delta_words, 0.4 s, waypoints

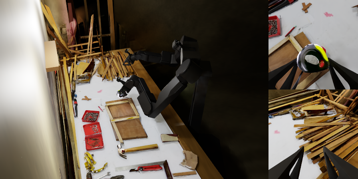R -87 1082 2015, -79 58 18, 22 0 97, 53. L -94 1130 1600, -51 84 18, 34 0 94, 78. Camera 1228, 0 56 83, 100 0 0

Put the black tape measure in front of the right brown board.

R right 0 tipaway 0 close 1 L right 155 down 8 near 5 tipaway 1 cw 3 tipright 2 close 28
